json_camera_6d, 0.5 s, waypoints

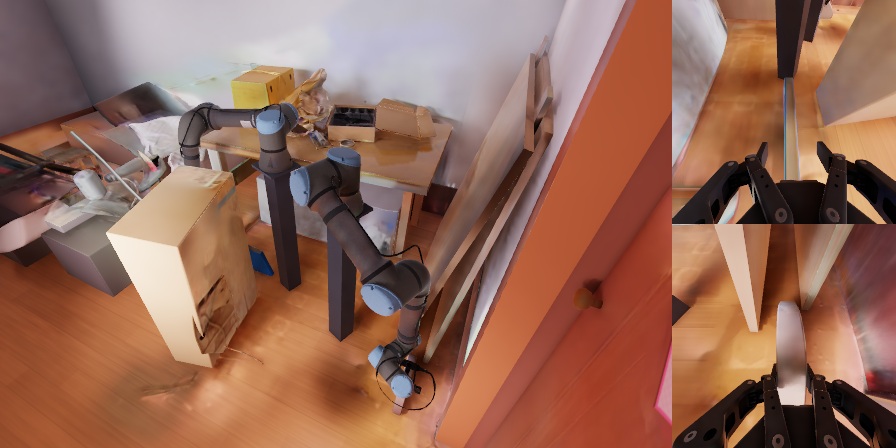R 297 683 1452, 23 37 90, 91 26 -34, 41. L -662 21 2034, 50 82 28, -42 52 -74, 75. Camera 1541, 0 -79 -62
{"right": {"position": [0.297, 0.683, 1.452], "rotation": [0.356, -0.892, 0.278, 0.906, 0.258, -0.335], "gripper": 0.041}, "left": {"position": [-0.662, 0.021, 2.034], "rotation": [0.753, -0.255, -0.606, -0.422, 0.519, -0.743], "gripper": 0.075}}

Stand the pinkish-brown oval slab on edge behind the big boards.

{"right": {"position": [0.298, 0.684, 1.452], "rotation": [0.357, -0.892, 0.279, 0.906, 0.257, -0.336], "gripper": 0.000}, "left": {"position": [-0.658, 0.028, 2.037], "rotation": [0.752, -0.255, -0.608, -0.423, 0.520, -0.742], "gripper": 0.074}}
